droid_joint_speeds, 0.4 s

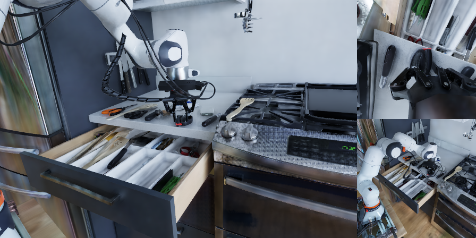R joints 12 30 -6 -98 4 130 -30, 667 87 14, 0 0 -100, -55 83 0, 48. Camera 39 -502 318, 68 65 -33, 68 -73 -6

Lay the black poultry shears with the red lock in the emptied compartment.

[0.00, 0.00, 0.00, 0.00, 0.00, 0.00, 0.00, 1.00]
